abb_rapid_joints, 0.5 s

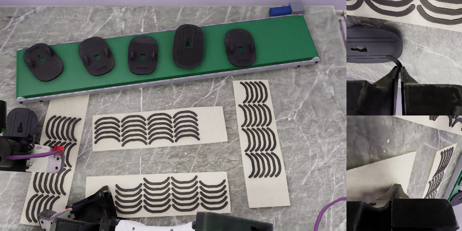R joints 85 127 82 -16 36 -34, 159 151 14, 62 34 -71, 69 18 70, 0. L joints 8 70 41 -48 1 99, 229 366 65, 23 0 -97, -97 3 -23, 4. Camera 2 -5 863, 39 -1 -92, 3 -100 2
T_ROB_R: MoveAbsJ [84.6,126.7,82.2,-16.0,35.7,-34.2], vmax, fine, tool0;
T_ROB_R: g_MoveTo 0.0;
T_ROB_L: MoveAbsJ [7.8,69.9,41.2,-48.4,1.3,98.9], vmax, fine, tool0;
T_ROB_L: g_MoveTo 4.3;

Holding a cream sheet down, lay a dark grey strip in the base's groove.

T_ROB_R: MoveAbsJ [84.2,127.3,81.9,-16.7,34.3,-33.7], vmax, fine, tool0;
T_ROB_L: MoveAbsJ [11.3,70.2,35.3,-38.8,4.1,105.1], vmax, fine, tool0;
T_ROB_L: g_MoveTo 0.0;
